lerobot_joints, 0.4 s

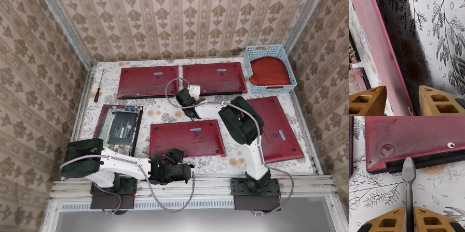R joints 41 119 72 -9 32 39, 420 -54 40, 70 -9 -71, -13 -99 -1, 5. L joints -89 85 36 -16 -41 35, 122 21 64, 67 -29 -68, -63 27 -73, 32. Camera -181 -14 976, 49 5 -87, 1 -100 -5
{"right_j1.pos": 41.4, "right_j2.pos": 119.3, "right_j3.pos": 72.3, "right_j4.pos": -8.8, "right_j5.pos": 31.8, "right_j6.pos": 38.9, "right_grip.pos": 6, "left_j1.pos": -88.8, "left_j2.pos": 85.3, "left_j3.pos": 36.1, "left_j4.pos": -15.7, "left_j5.pos": -41.4, "left_j6.pos": 35.3, "left_grip.pos": 34}

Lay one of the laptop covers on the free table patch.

{"right_j1.pos": 41.4, "right_j2.pos": 119.3, "right_j3.pos": 72.3, "right_j4.pos": -8.8, "right_j5.pos": 31.8, "right_j6.pos": 38.9, "right_grip.pos": 0, "left_j1.pos": -89.8, "left_j2.pos": 81.4, "left_j3.pos": 39.4, "left_j4.pos": -25.2, "left_j5.pos": -40.3, "left_j6.pos": 34.5, "left_grip.pos": 35}
